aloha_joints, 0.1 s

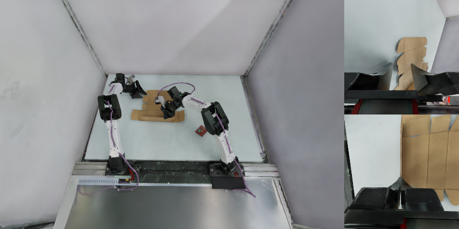R joints 37 129 99 -34 -40 -36, 338 68 54, -12 71 -69, 98 -4 -22, 2. L joints 6 145 117 -37 45 -13, 542 244 34, 39 -66 -64, -1 -70 72, 55. Camera -179 2 985, 50 2 -87, 1 -100 -1
[0.113, 2.537, 2.046, -0.641, 0.780, -0.226, 0.62, 0.644, 2.250, 1.725, -0.601, -0.699, -0.621, 0.02]

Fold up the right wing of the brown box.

[0.079, 2.519, 2.030, -0.650, 0.759, -0.252, 0.62, 0.649, 2.252, 1.727, -0.608, -0.688, -0.632, 0.00]
